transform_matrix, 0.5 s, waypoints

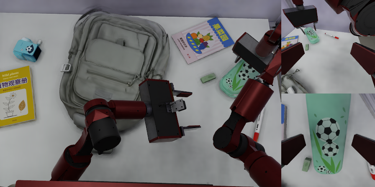R 514 -379 62, 11 -11 -99, -71 -71 0, 92. L 306 -141 206, 17 -83 -52, -98 -20 0, 92. Camera 73 -7 969, 35 1 -94, 3 -100 0
right matrix: 0.698 -0.708 0.109 0.514 -0.700 -0.706 -0.108 -0.379 0.153 -0.001 -0.988 0.062; gripper: 0.092
left matrix: 0.102 -0.980 0.171 0.306 -0.514 -0.199 -0.834 -0.141 0.852 -0.003 -0.524 0.206; gripper: 0.092

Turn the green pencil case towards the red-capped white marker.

right matrix: 0.699 -0.707 0.106 0.514 -0.699 -0.707 -0.107 -0.377 0.150 0.000 -0.989 0.023
left matrix: 0.104 -0.979 0.174 0.308 -0.513 -0.203 -0.834 -0.141 0.852 -0.003 -0.523 0.204
